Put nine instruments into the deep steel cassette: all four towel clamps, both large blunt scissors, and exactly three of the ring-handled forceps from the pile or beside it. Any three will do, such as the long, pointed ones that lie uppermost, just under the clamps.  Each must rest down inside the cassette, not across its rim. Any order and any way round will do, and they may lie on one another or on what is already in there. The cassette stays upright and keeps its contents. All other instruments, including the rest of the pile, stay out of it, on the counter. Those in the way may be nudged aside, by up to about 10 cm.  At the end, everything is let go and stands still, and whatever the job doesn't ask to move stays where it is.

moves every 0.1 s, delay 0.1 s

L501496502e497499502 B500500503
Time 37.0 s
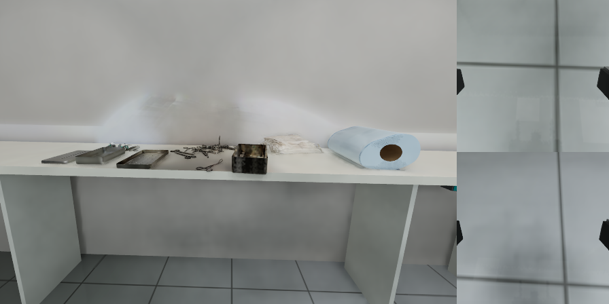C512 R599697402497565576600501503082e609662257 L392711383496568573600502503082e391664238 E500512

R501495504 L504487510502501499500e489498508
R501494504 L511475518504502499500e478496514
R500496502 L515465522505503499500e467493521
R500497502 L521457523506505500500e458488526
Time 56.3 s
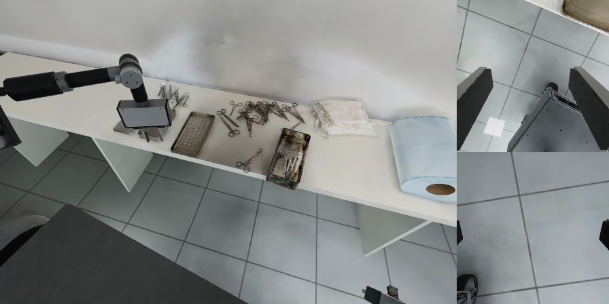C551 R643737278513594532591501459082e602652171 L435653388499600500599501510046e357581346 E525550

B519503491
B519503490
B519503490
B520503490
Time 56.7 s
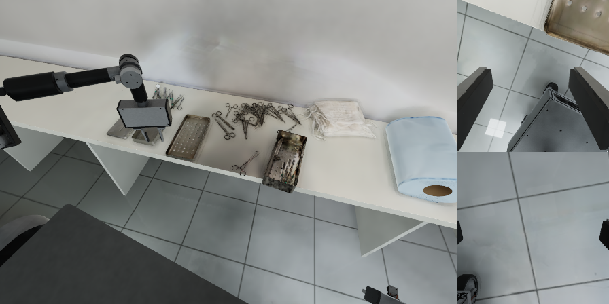C550 R645739275514594531591501458082e602653169 L438655388499600500600501509046e360582347 E525550

B520502490
B520502490
B520502490
B520502490
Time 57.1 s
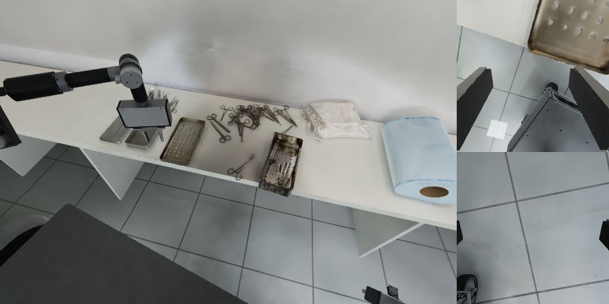C550 R639734270514594531590501457082e596649165 L433650385499600500600501508046e355578345 E525550

B520502490
B520502490
B519502491
B519502490
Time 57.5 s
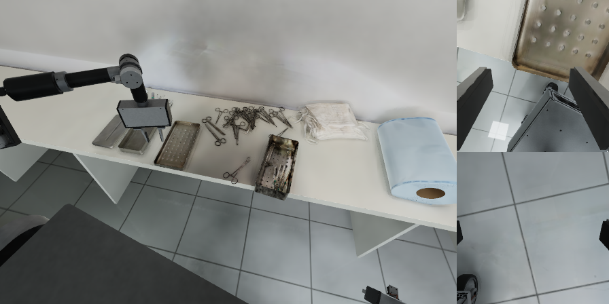C551 R649736276514594531591501458082e607650170 L442651389499600500600501509046e364579348 E525550

B519502490
B520502490
B520501490
B520501490
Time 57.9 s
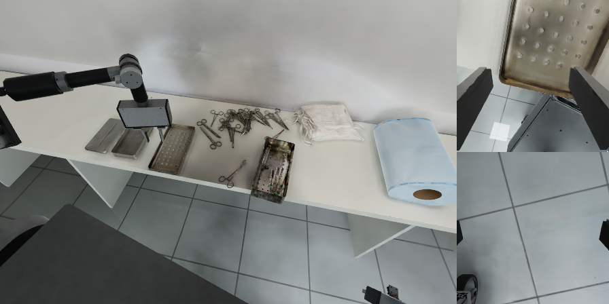C550 R640734276514594531590501457082e596648171 L434650391499600500600501508046e355577351 E525550

B520502490
B520502491
B520502490
B520502490
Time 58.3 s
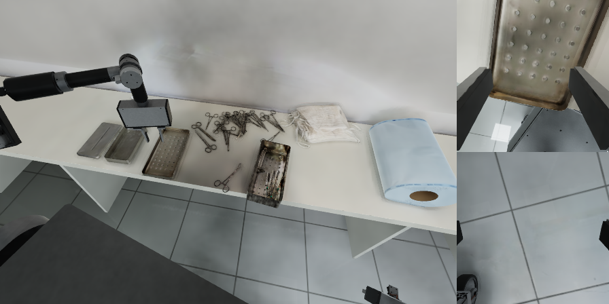C550 R641738275514594531591501457082e598652169 L434654388499600500600501509046e356581348 E525550

B519502490
B519502490
B519502490
B520502490
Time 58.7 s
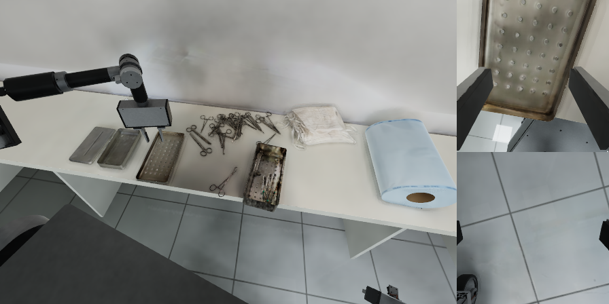C550 R637737277514594531590501457082e594652171 L431653391499600500600501508046e353581351 E525550

B520502490
B520502490
B520502491
B520502491
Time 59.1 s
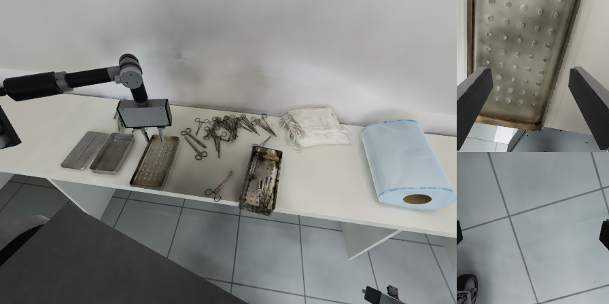C550 R642734272514594531590501457082e598649167 L436650387499600500600501508046e357578347 E525550

B520502490
B520501490
B520501490
B520502490
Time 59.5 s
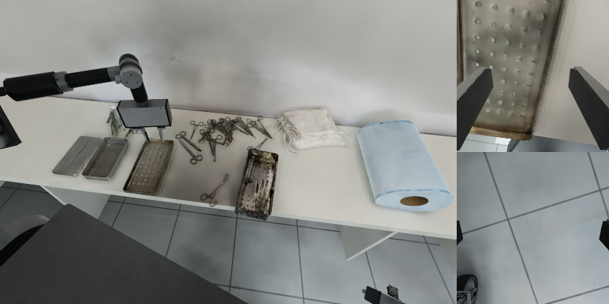C550 R640737276514594531590501457082e596651170 L434653391499600500600501508046e356580351 E525550

B519502490
B519502490
B519502490
B520502490
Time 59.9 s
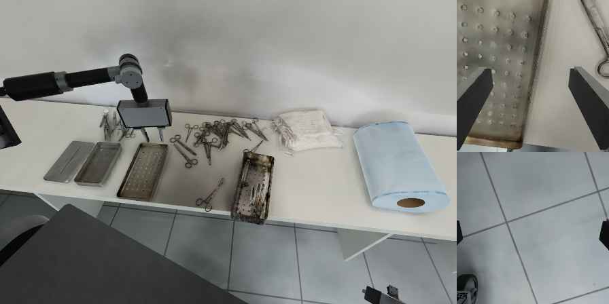C550 R642736275514594531590501457082e599651169 L437652390499600500600501508046e358580350 E525550

B520502490
B520502490
B520502490
B520502490
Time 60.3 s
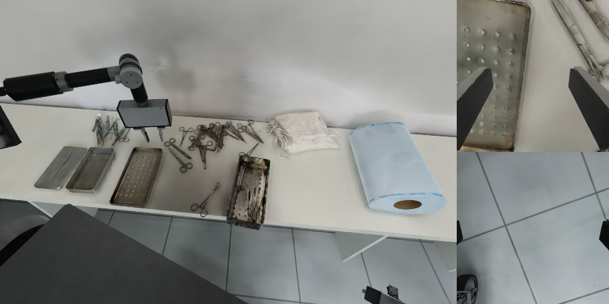C550 R640736276514594531590501456082e596651171 L435652392499600500600501507046e356580352 E525550

B520502490
B520502490
B520502490
B515501493
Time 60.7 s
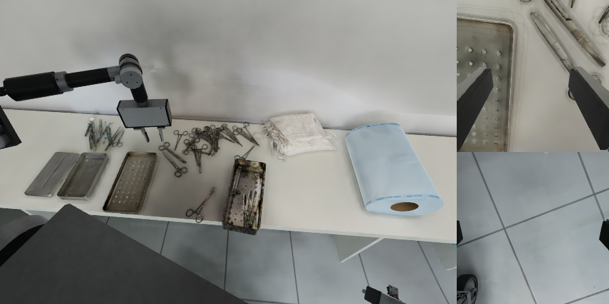C550 R641736274514594531590501456082e597651169 L436652390499600500600501507046e357580350 E525550

B510500496
B505500498
hold
hold
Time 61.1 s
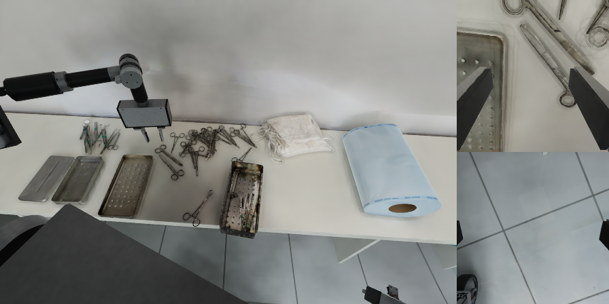C551 R646738278514594531591501458082e604653172 L439654390499600500600501509046e361582349 E525550

hold
L504502500501497500500e504509500
L513508500502490500500e514534497
L519516498502479499500e526562489
L517525491500469498500e532580476
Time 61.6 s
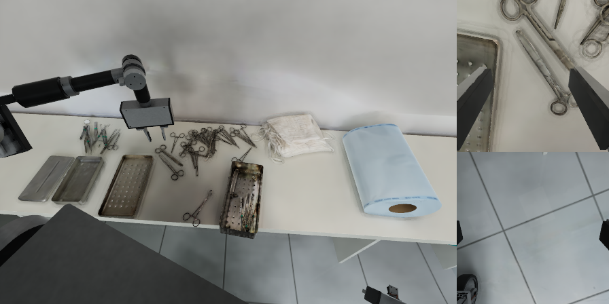C551 R646738278514594531591501458082e604653172 L441655391499600503598501522046e365591347 E525550

L506529485499465498500e532580464
L497528481497467498500e527568460
L493522483496477499500e517543469
L497510493498491499500e506516487
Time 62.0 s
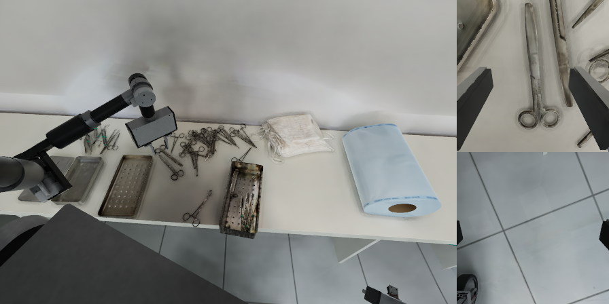C551 R646738278514594531591501458082e604653172 L442666386499600501577501564046e376620335 E525550

L500502498
hold
hold
hold
L500502500500500500476
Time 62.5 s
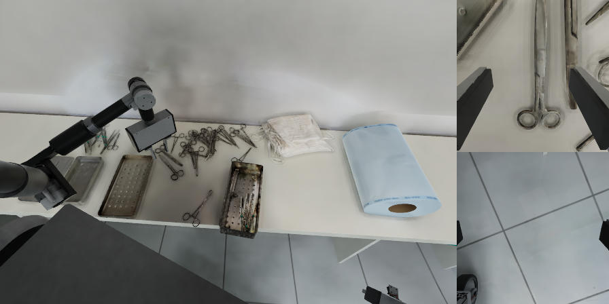C551 R646738278514594531591501458082e604653172 L442668384500600500573501568046e378624332 E525550

L501503500500500500476
L501504500500500500492
L502504499
L502504499
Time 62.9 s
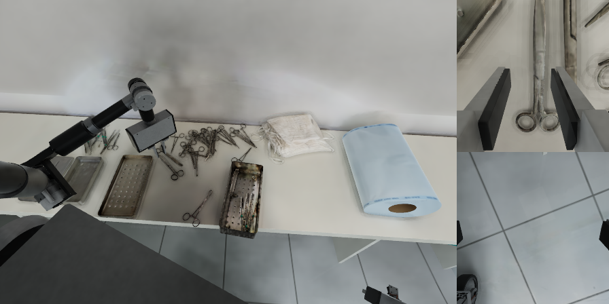C551 R646738278514594531591501458082e604653172 L442668385500600500573500568024e378624332 E525550

L502504500
L501504500
L501504499
L502504499
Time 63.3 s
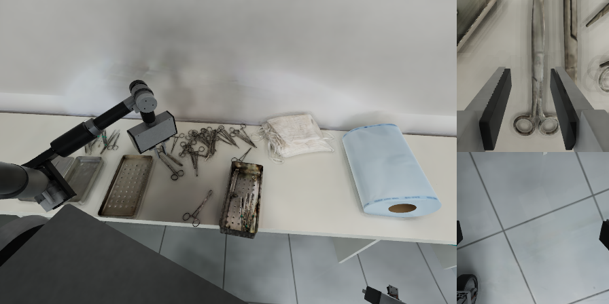C551 R646738278514594531591501458082e604653172 L443670385500600500573500568023e378624332 E525550

L502504499
L502504499
L502504500
L501504500
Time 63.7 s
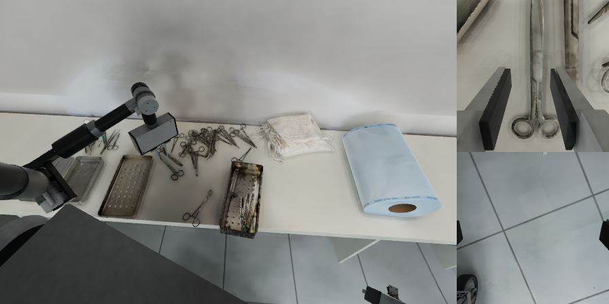C551 R646738278514594531591501458082e604653172 L443672385500600500573500568023e378625331 E525550

L501504499
L502504499
L502504500500499500500
L502504500
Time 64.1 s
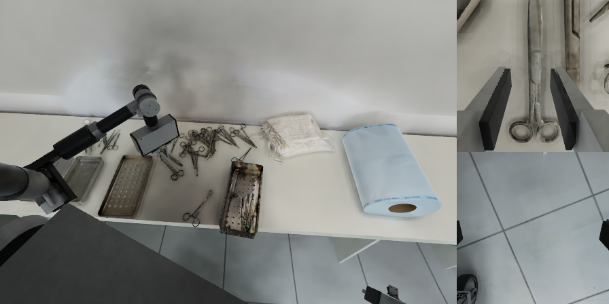C551 R646738278514594531591501458082e604653172 L444674385500600500573500569023e379626331 E525550

L502503499
L502504499
L502504500
L501504499
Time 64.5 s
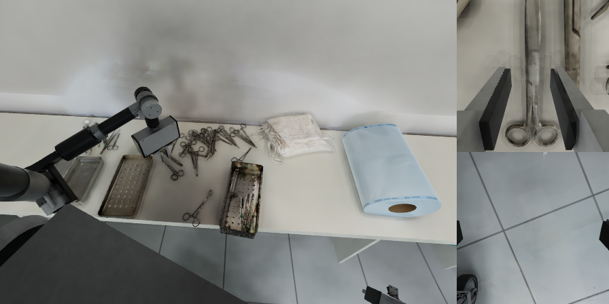C551 R646738278514594531591501458082e604653172 L445675385500600500572500569023e379626330 E525550

L501504499e505505497
L501504500e505505497
L501504499
L500503500
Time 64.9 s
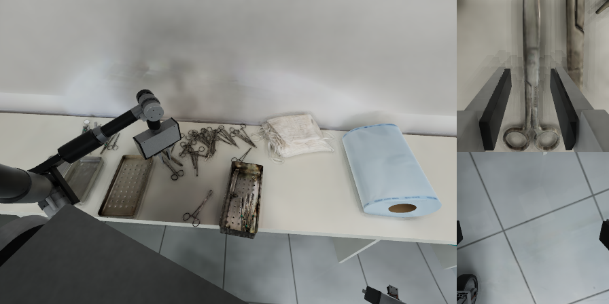C551 R646738278514594531591501458082e604653172 L445677384499600500573500569023e381628329 E525550

L500503500
L500502500
L500503500
L501503500
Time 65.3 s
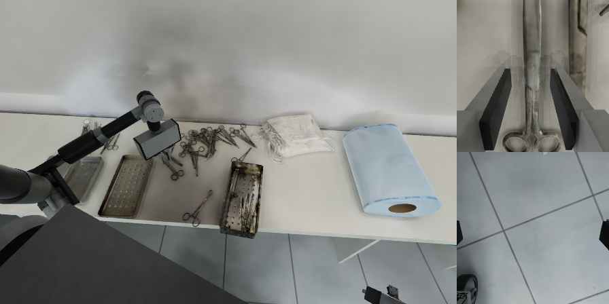C551 R646738278514594531591501458082e604653172 L445678384500600500573500569023e380628329 E525550

L500503499
L500503499
L500503500
L500503500
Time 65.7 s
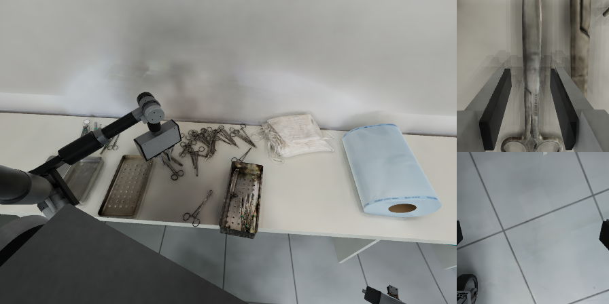C551 R646738278514594531591501458082e604653172 L445680384500600500572500569023e380628328 E525550

L500502500
L500503499
L500503499
L500503500
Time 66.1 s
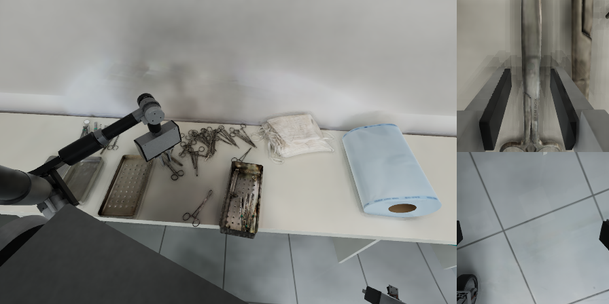C551 R646738278514594531591501458082e604653172 L445681384500600500572500569023e380629328 E525550

L500503500
L501503500
L500503500
L500503500
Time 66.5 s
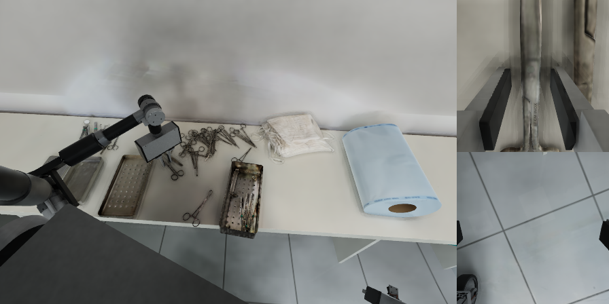C551 R646738278514594531591501458082e604653172 L445682384500600500572500569023e380629328 E525550

L500502499
L500502499
L500503500
L500500500
L500500500
L500500500
L500499499
L500498499
L500498500
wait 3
L500499500500500500485
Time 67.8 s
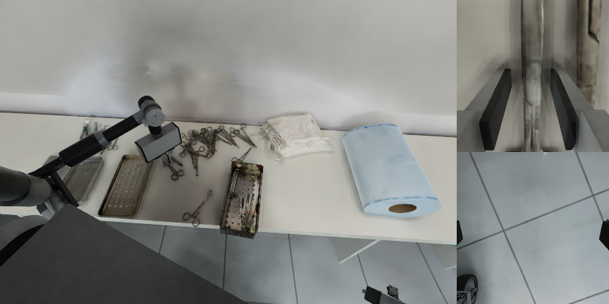C551 R646738278514594531591501458082e604653172 L445683384500600500572500569023e380629327 E525550

L500499500500500500485
hold
hold
hold
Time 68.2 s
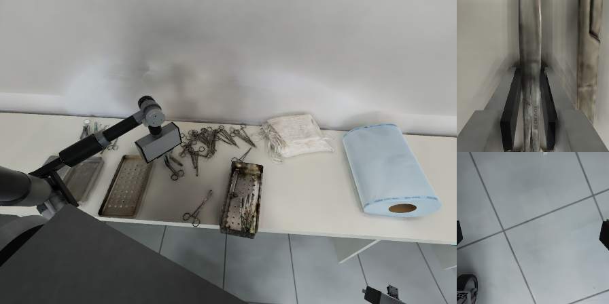C551 R646738278514594531591501458082e604653172 L445683384500600500572500569011e380629328 E525550

hold
L500494499
L500488500
L500474501
L500462501
L506464499501504500500
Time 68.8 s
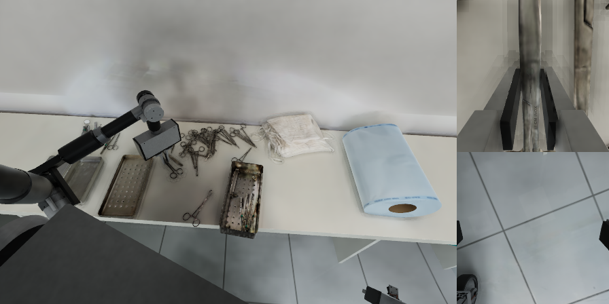C551 R646738278514594531591501458082e604653172 L445675383499600499573501569011e381628330 E525550

L512470495501509500500
L517473491500511500500
L520474488500511499500
L524473486501511499500
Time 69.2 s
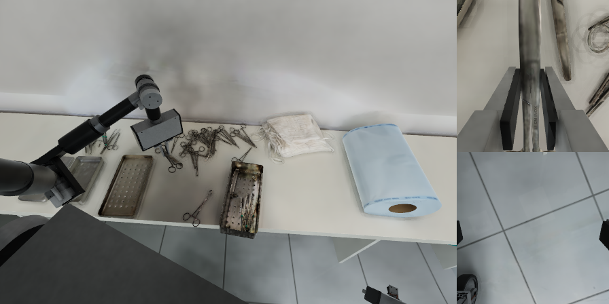C551 R646738278514594531591501458082e604653172 L450662381499600500580501560011e384624335 E525550

L526473485501510500500
L529473483500511500500
L530473483500511500500
L519483490500506499500
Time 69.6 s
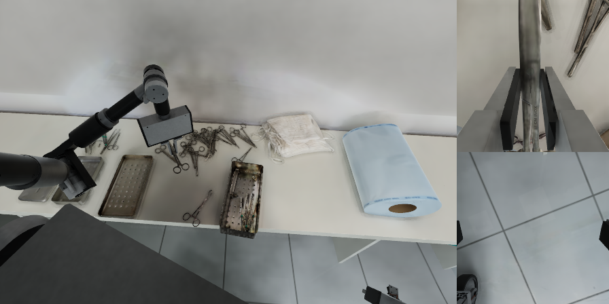C551 R646738278514594531591501458082e604653172 L461651373499600500589501546011e392622341 E525550

L505496498
hold
hold
hold
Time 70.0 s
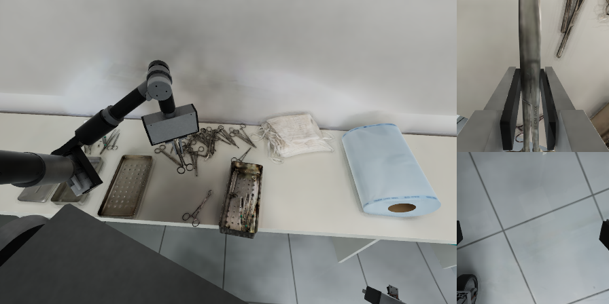C551 R646738278514594531591501458082e604653172 L465648371500600500591500542011e398622343 E525550

hold
L512506495500504500500e510505499
L541521478498513501500e536516494
L575534455496524501500e565526485
L598535437498532500500e584528476
L602524429500534499500e588522469
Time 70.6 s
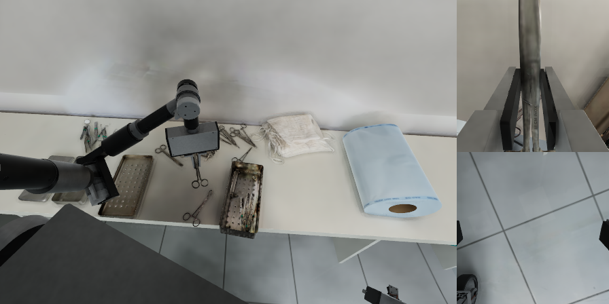C551 R646738278514594531591501458082e604653172 L486658360498600498598502519011e414628339 E525550

L586510435501529498500e575513470
L555502455502519498500e548505479
L523499480501508499500e520501490
L504500496
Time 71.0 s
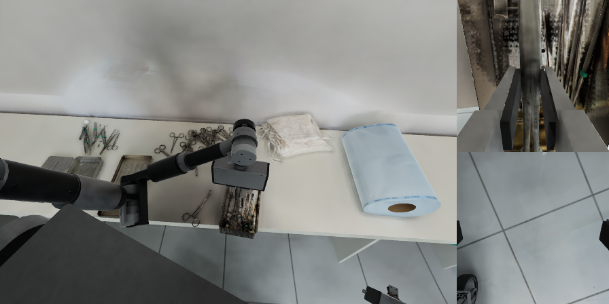C551 R646738278514594531591501458082e604653172 L516663338500600500599500484011e441634329 E525550

hold
hold
hold
L500506500
L500512500
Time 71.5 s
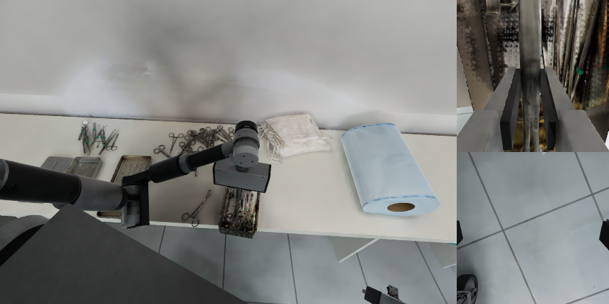C551 R646738278514594531591501458082e604653172 L517663337500600500598500482011e442635328 E525550

L499514500
L499513500e498508489
L500514500e499509487
L501510498
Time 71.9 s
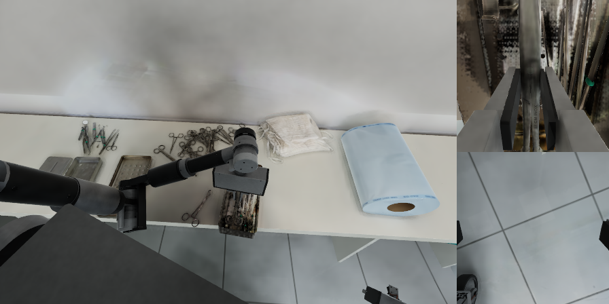C551 R646738278514594531591501458082e604653172 L516669338499600501598501482011e440637326 E525550

L500509499
L499512500
L499514500
L499514500e499507488
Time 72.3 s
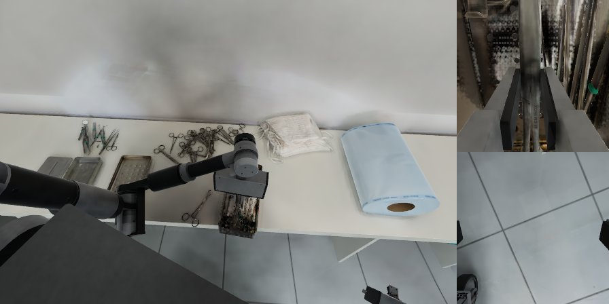C551 R646738278514594531591501458082e604653172 L517673338500600500598500483011e439638324 E525550

L500514499e500508486
L501509498
L500504499500500500513
L500501500500500500513
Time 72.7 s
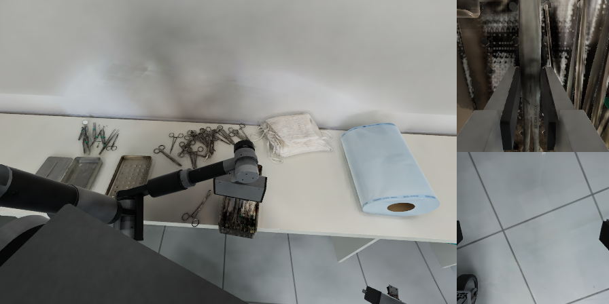C551 R646738278514594531591501458082e604653172 L516679338499600501598501482015e438641321 E525550

L500500500500500500505
hold
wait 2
L500486500
L500472500
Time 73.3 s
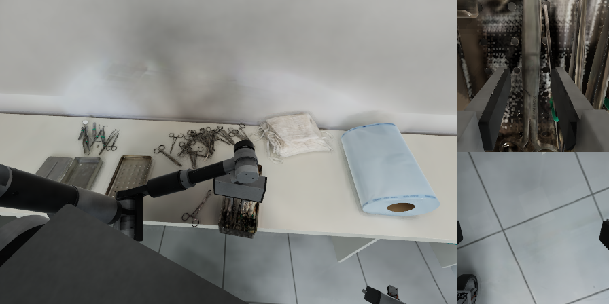C551 R646738278514594531591501458082e604653172 L516678337499600500598501482024e438640321 E525550

L502467500500500499521
L501467501500500500521
L492469503500505500505
L484469505500510499500
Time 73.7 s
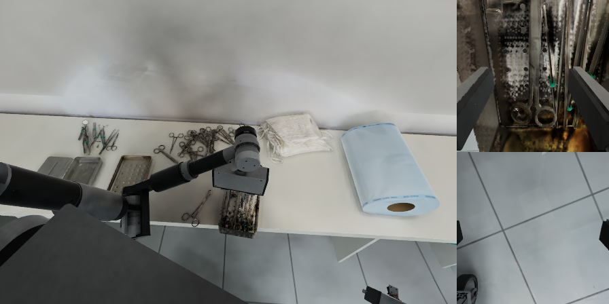C551 R646738278514594531591501458082e604653172 L515665337499600500598501481045e442638323 E525550

L473470508501510500500
L467471509501510500500
L481484506500506499500
L495495503
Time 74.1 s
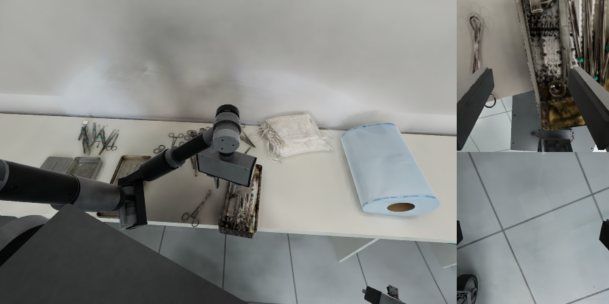C551 R646738278514594531591501458082e604653172 L505653340499600500594501467045e439635328 E525550

Le503502496
Le503502496
hold
hold
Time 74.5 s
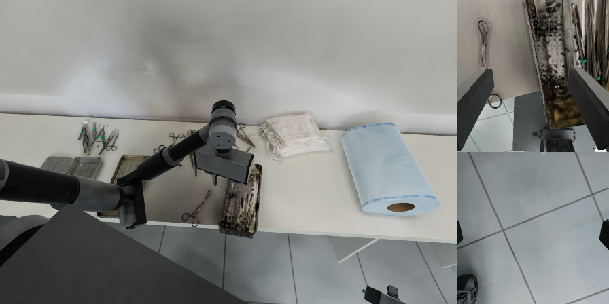C551 R646738278514594531591501458082e604653172 L504652341500600501594500466045e438636328 E525550

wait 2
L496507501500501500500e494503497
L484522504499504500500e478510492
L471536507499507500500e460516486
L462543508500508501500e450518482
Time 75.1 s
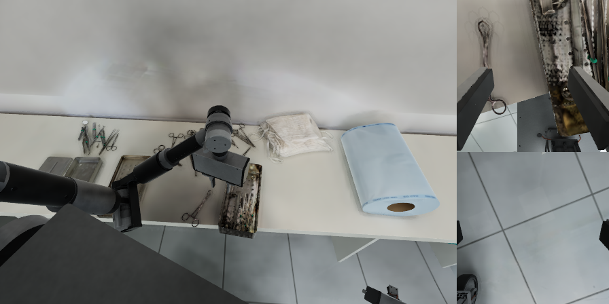C551 R646738278514594531591501458082e604653172 L500658341501600500592499461045e432638326 E525550

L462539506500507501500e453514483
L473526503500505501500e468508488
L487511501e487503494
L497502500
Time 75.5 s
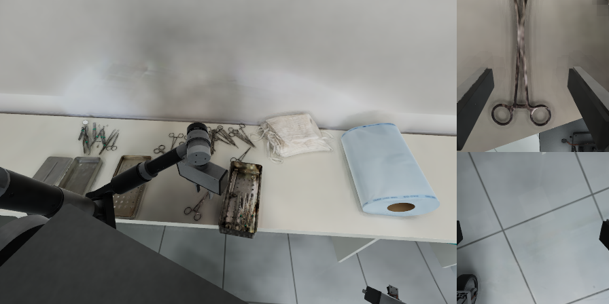C551 R646738278514594531591501458082e604653172 L487671344499600500588501453045e417643321 E525550

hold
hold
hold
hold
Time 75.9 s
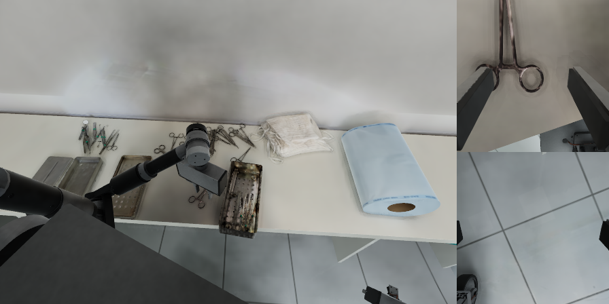C551 R646738278514594531591501458082e604653172 L487672344499600500588501453045e416643320 E525550

hold
L501502505500500500471
L502505511500500500471
L502505513500500500490
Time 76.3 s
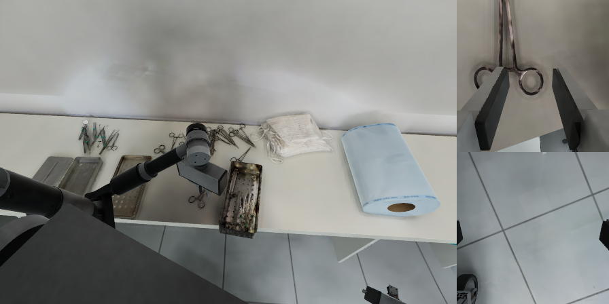C551 R646738278514594531591501458082e604653172 L488673345500600500588500453023e416643320 E525550

L503504513
L503505513
L502505513500501500500
L501502508
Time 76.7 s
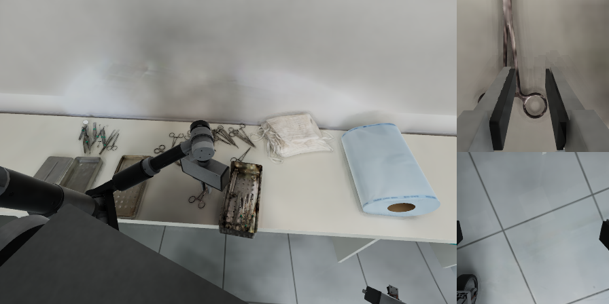C551 R646738278514594531591501458082e604653172 L489675350500600500588500452018e416642322 E525550

L501502508
L502504511
L502505513
L502505513
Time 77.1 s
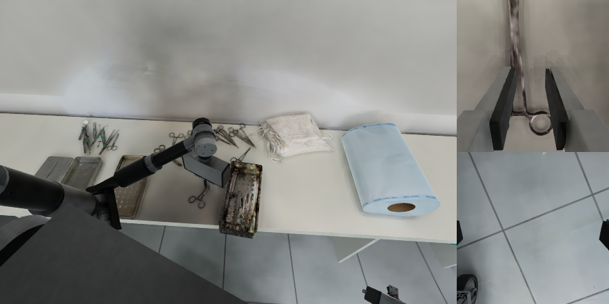C551 R646738278514594531591501458082e604653172 L490677354500600500587500451017e417641324 E525550

L503505513501501500500
L503504513
L501502508
L500506503
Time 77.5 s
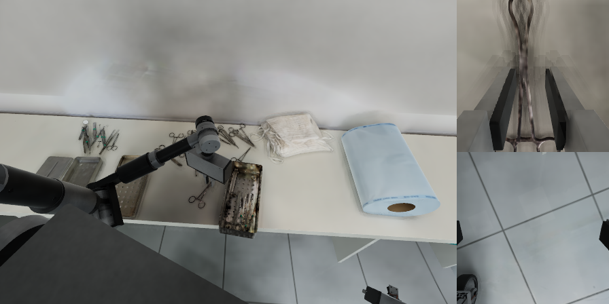C551 R646738278514594531591501458082e604653172 L491679359500600500587500451017e417639326 E525550

L500512500
L499510500
L499507500
L500504500
